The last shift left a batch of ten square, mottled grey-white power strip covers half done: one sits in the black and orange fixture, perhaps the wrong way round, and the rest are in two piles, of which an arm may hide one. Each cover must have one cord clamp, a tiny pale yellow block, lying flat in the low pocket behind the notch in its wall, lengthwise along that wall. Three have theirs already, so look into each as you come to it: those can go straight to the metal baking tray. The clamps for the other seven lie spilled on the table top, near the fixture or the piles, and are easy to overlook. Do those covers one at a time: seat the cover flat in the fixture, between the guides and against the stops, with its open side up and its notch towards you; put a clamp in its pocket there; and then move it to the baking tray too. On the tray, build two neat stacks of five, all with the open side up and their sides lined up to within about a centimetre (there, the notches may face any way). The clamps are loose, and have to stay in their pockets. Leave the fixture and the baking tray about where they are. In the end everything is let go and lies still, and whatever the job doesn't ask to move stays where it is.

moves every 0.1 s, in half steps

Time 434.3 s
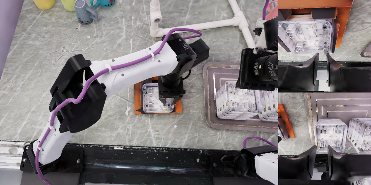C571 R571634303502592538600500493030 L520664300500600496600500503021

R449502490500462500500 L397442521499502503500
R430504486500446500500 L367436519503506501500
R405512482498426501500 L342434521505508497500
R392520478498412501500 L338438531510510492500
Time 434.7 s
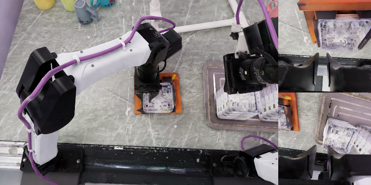C571 R560634301493592538598499520030 L499658301497600492600504502021

R383536478498404501500 L334452535512512493500
R380554478497402499500 L332462536513514495500
R380570478495400498500 L349468534514516497500
R379578476496398497500 L366472531512516498500
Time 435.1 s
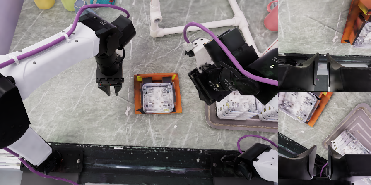C571 R542639297476593529576499564030 L473653305499600494600501501021

R377576477497398499500 L402478525511516499500
R376576475498398501500 L427482518509514500500
R379576476498400501500 L458486512509512500500
R383574476498400501500 L479488507507508501500
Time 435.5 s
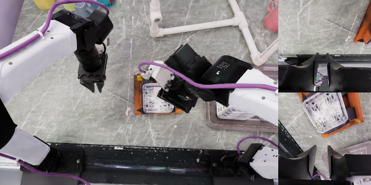C571 R524650293468594513537500593030 L462652307499600495600501495021

R400564480499414503500 L489488509508504498500
R411550488501426506500 L493488508506502499500
R432530497501450511500 L493488508506500499500
R451520502501466511500 L493488508506498499500
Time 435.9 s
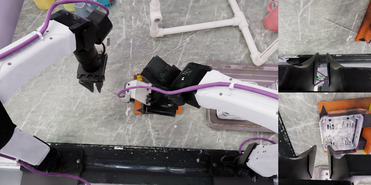C571 R514659291467594501505500600030 L462652307499600496600500493021

R470510500500480509500 L495488507506498499500
R479506500499488507500 L497490506506498499500
R484504495497490506500 L498494505
R487504493496492505500
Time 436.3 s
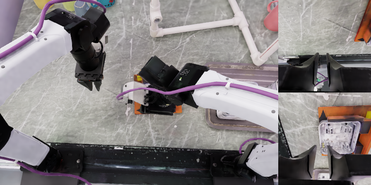C571 R512659292465594502500498600030 L461650308500600499600500494021

R489504492496494505500
R490504494495494503500
R492504493497496502500
R494504494
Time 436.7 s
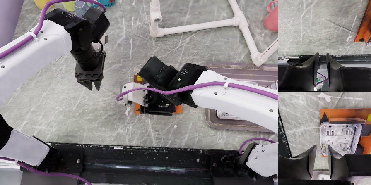C571 R511660291464593499498500600030 L461650308500600499600500494021

R496500497
hold
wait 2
R501502502
R501506502
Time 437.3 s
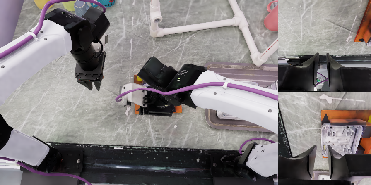C571 R510660291463593499497500600030 L461650308500600499600500494021

R503514501500500500500
R503522498
R507534496
R511544491497500499500
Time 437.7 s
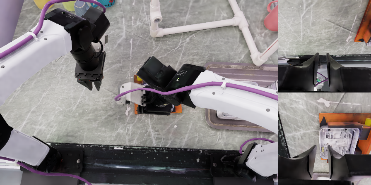C571 R509661292461592500497499600030 L461650308500600499600500494021

R516550489
R518552488495500496500
R516544491
R516536491
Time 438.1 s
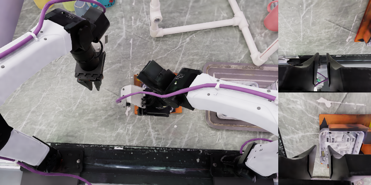C571 R508665292461592500497499600030 L461650308500600499600500494021

R517528490
R519524489
R521522488497500495500
R523524487496500493500
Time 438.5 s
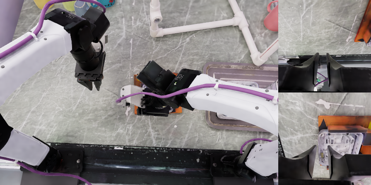C571 R508666292460592500497498600030 L461650308500600499600500494021

R524524486496500493500
R521518488494500494500
R512510493
R506504499
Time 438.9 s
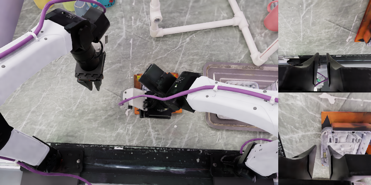C571 R510668291462593498496500600030 L461650308500600499600500494021

R503502498
R503502498
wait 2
R503502501499502498470
R504502503499502498470
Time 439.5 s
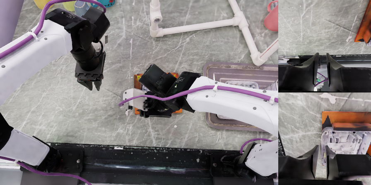C571 R510668290462593498496501600011 L461650308500600499600500494021

R504500503499502498481
R503500501
R500500500
R495500498
R490500499
R484500500
R482500501
R478500501
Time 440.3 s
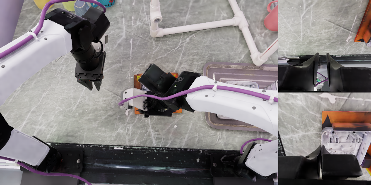C571 R510668290463593498496501600002 L461650308500600499600500494021

R478498501
R475498500502500499499
R474492498
R473486497501500497499
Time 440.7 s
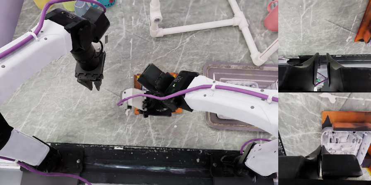C571 R510668290464593498497501600002 L461650308500600499600500494021

R472476495
R471464493502498499499
R472450491
R472436491
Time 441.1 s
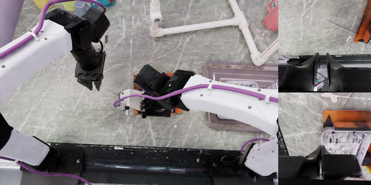C571 R510667289469595497497502600002 L461650308500600499600500494021

R474420494503500505499
R477408499505504509499
R496392505506518510499
R517382509507532512499
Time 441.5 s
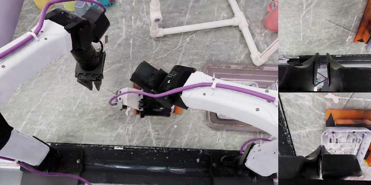C571 R510660288469595496498504600002 L461650308500600499600500494021

R549372514509554511499
R576370517507574508499
R600378524507592505499
R613386522506602503499
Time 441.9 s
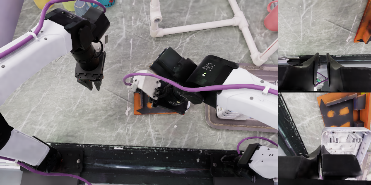C571 R520645289466594507529503596002 L461650308500600499600500494021

R619406521505608502499
R623424519505610502499
R623446519504610500499
R625466515506610499499
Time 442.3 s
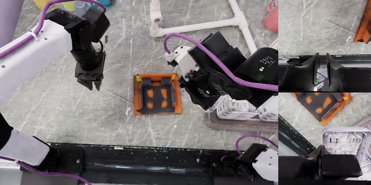C571 R537634292472593524571504570002 L461650308500600499600500494021

R626484512505610497499
R626496508503610496499
R618504510504604495499
R609510510504598495499
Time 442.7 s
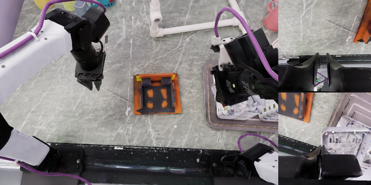C571 R554635293487593534596504526002 L461650308500600499600500494021

R587518509506578494499
R570520507506564494499
R545516507509542495499
R527510512511528496499
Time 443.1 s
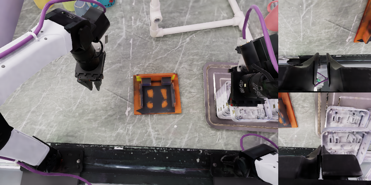C571 R563640292498594533600502499002 L461650308500600499600500494021

R516500516514518497499
R512492518514512497499
R511488519514510497499
R511488516513510495499
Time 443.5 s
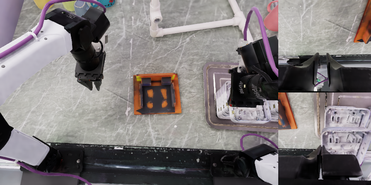C571 R563641293499594533600503497002 L461650308500600499600500494021

R511488516513510495499
R513488516513510495499
R512488514511508496499
R508492510508506498499
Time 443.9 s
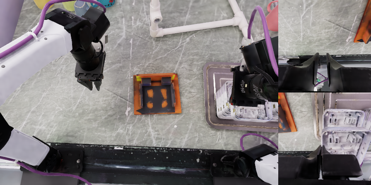C571 R565639294501593538600502493002 L461650308500600499600500494021

R503496505
hold
hold
hold
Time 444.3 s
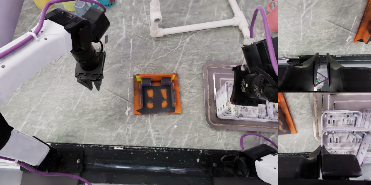C571 R565639295502592539600501492002 L461650308500600499600500494021

hold
R498502505
R500502512
R501506522497498499499
R501510531
R500512537
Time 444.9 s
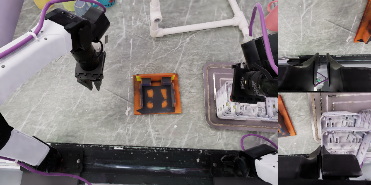C571 R566641297504593537599500489002 L461650308500600499600500494021

R497508540498494501499
R493508533501492502499
R491508525502492503499
R489506518503490505499
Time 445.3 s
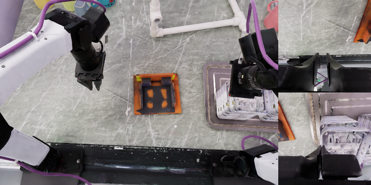C571 R566643301505593537599499489002 L461650308500600499600500494021

R490510510502492503499
R491512505499492503499
R493514499497492502499
R495512498497492502499
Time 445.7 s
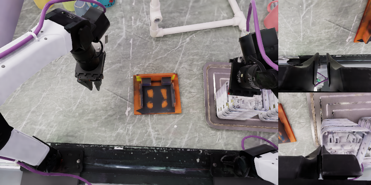C571 R566644302504592539599500489002 L461650308500600499600500494021

R494510497497492502499
R494510497495492503499
R493508495495492503499
R493508495495492503499
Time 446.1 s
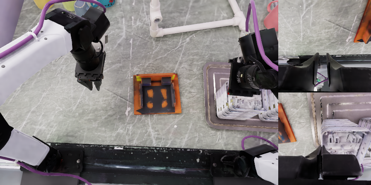C571 R566644302503592538600500490002 L461650308500600499600500494021

R495508496496494500499
R496506497
R499504498
hold
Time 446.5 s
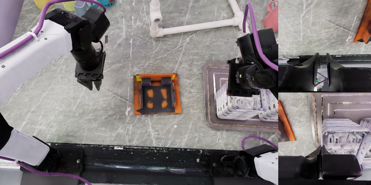C571 R565645302502593537600500492002 L461650308500600499600500494021

hold
hold
R500500500500500500529
R500500500500500500529
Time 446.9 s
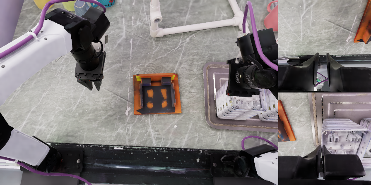C571 R565645302502593537600500493017 L461650308500600499600500494021

R500500500500500500524
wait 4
R500494500
R499488498
R499474498
R502458499
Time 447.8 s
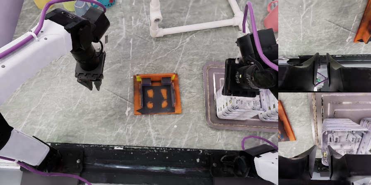C571 R566645302502593536600500493030 L461650308500600499600500494021

R507432496
R511410496
R522404486
R533408473498502501500
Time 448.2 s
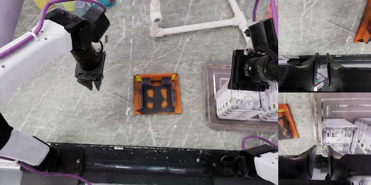C571 R567634303502592539600501492030 L461650308500600499600500494021

R538424465
R536436462
R521454468
R508468477
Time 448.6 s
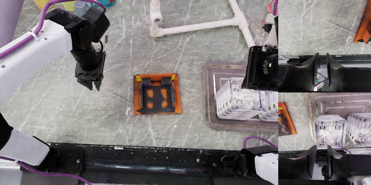C571 R572627300503593537599501490030 L461650308500600499600500494021

R500478484
R499478489
R499478494
R498478497
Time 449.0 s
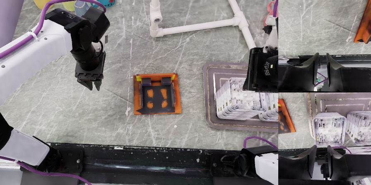C571 R573626298503593536600500491030 L461650308500600499600500494021

R498480497
R498486497
R499494498
R499498498
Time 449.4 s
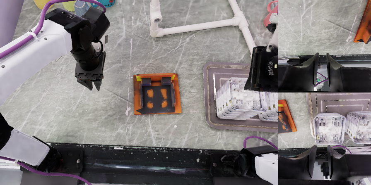C571 R573624298502593537600501491030 L461650308500600499600500494021

hold
hold
hold
hold
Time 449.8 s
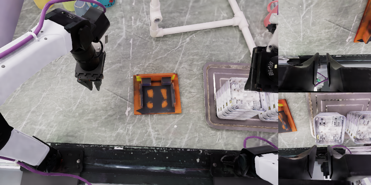C571 R573624298502593537600501491030 L461650308500600499600500494021

hold
hold
hold
hold
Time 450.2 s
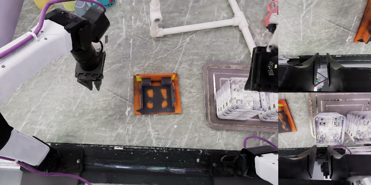C571 R573624298502593537600501491030 L461650308500600499600500494021

hold
hold
hold
hold
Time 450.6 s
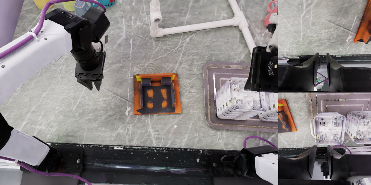C571 R572624298502593537600501491030 L461650308500600499600500494021

done
